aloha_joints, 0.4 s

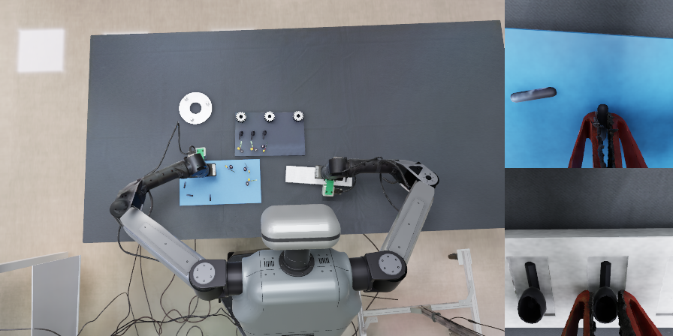R joints 13 139 -54 -30 -88 -86, 326 -189 28, 0 0 -100, 12 99 0, 13. L joints -15 127 -63 26 79 -69, 352 302 16, 1 0 -100, 3 -100 0, 5. Camera 170 116 1482, 13 -1 -99, -4 -100 0
[-0.261, 2.220, -1.091, 0.461, 1.371, -1.207, 0.06, 0.226, 2.432, -0.944, -0.520, -1.542, -1.495, 0.16]

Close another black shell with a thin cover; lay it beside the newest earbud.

[-0.283, 2.213, -1.075, 0.430, 1.384, -1.209, 0.00, 0.250, 2.429, -0.926, -0.495, -1.548, -1.479, 0.00]
